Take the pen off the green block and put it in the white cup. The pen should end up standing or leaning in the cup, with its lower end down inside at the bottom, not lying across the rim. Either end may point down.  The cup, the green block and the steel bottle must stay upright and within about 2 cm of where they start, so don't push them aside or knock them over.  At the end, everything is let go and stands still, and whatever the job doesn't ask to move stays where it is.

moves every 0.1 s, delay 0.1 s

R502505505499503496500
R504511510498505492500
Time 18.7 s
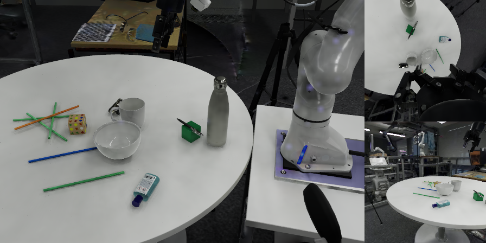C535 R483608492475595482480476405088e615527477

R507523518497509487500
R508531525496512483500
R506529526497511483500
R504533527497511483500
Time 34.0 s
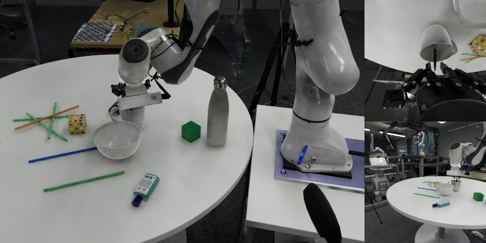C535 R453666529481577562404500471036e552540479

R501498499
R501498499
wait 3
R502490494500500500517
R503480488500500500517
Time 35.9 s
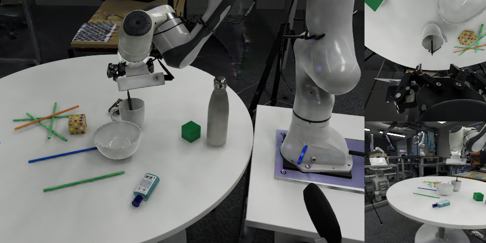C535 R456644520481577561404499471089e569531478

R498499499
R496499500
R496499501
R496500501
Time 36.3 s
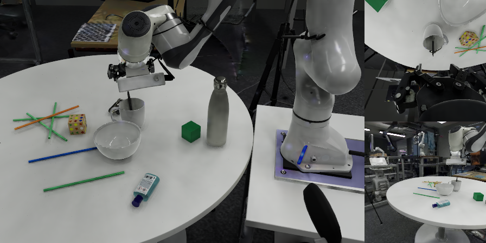C535 R456644520482577562404500471089e569531478

R497501501
R498502501
R499502501
hold
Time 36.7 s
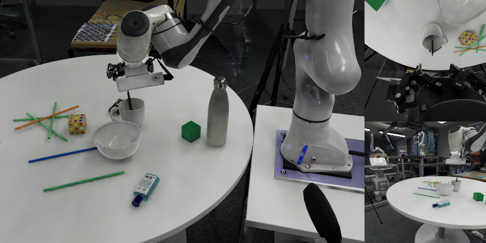C535 R456643520482576562404500471089e568531478

hold
hold
hold
hold
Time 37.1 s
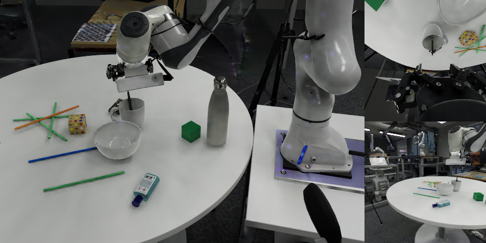C535 R456644520482576562404501471089e568531478

hold
hold
hold
hold
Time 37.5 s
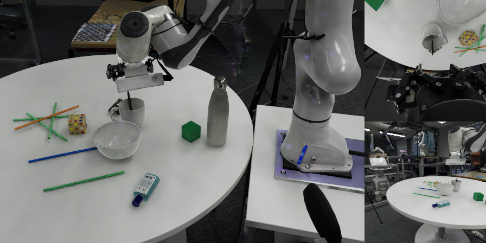C535 R456644520482576562404501471089e568531478

hold
hold
hold
hold
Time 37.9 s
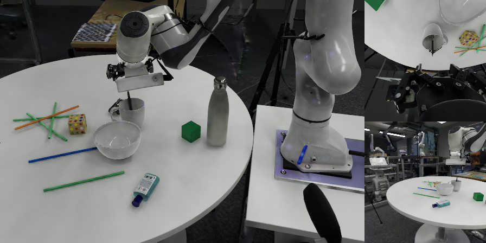C535 R456644520482576562404501472089e568531478

hold
hold
hold
hold
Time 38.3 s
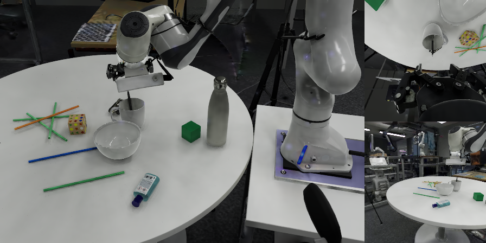C535 R456644520482576562404501472089e568531478

done
